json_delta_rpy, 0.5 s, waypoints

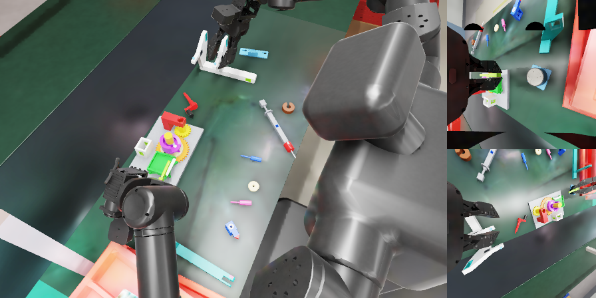R 502 -380 141, 26 32 -91, 95 -28 17, 41. L 439 81 81, 7 -53 -84, 99 13 0, 12. Camera 101 321 886, 25 -46 -85, -88 -47 0

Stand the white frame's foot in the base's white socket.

{"right": {"position": {"x": 24.3, "y": -66.4, "z": 35.0}, "rotation": {"roll": -12.9, "pitch": 8.4, "yaw": 13.3}, "grip": 0.39}, "left": {"position": {"x": -0.3, "y": -0.6, "z": 0.0}, "rotation": {"roll": -0.2, "pitch": -0.2, "yaw": 0.2}, "grip": 0.00}}
